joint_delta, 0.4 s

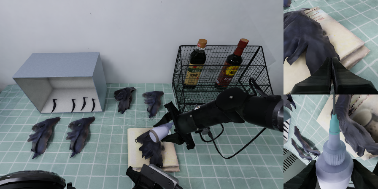R joints 24 92 -51 55 38 33, 273 -33 133, 13 67 -73, -69 -47 -55, 43. L joints -82 115 -29 -51 -55 4, 194 -19 32, 72 -46 -52, -53 -85 1, 0. Camera 26 38 561, 69 -2 -72, -2 -100 1

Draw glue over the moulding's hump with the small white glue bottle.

R422622513820728579494
